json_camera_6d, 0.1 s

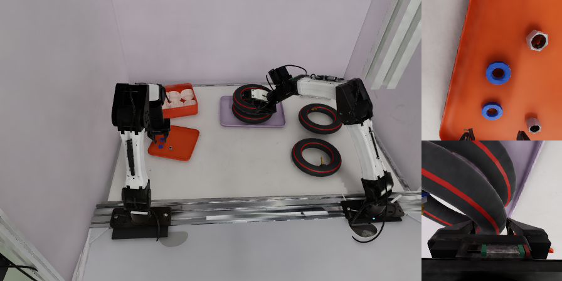R 197 -142 1336, -60 32 74, -2 91 -41, 43. L -210 -2 1267, 0 72 70, 100 -7 7, 32. Camera 939, 0 -71 -71
{"right": {"position": [0.197, -0.142, 1.336], "rotation": [0.803, 0.257, 0.538, -0.017, 0.912, -0.410], "gripper": 0.043}, "left": {"position": [-0.210, -0.002, 1.267], "rotation": [-0.096, -0.692, 0.715, 0.995, -0.068, 0.068], "gripper": 0.032}}

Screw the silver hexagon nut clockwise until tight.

{"right": {"position": [0.196, -0.138, 1.341], "rotation": [0.804, 0.259, 0.535, -0.019, 0.911, -0.413], "gripper": 0.032}, "left": {"position": [-0.210, -0.002, 1.267], "rotation": [-0.098, -0.691, 0.716, 0.995, -0.071, 0.068], "gripper": 0.033}}
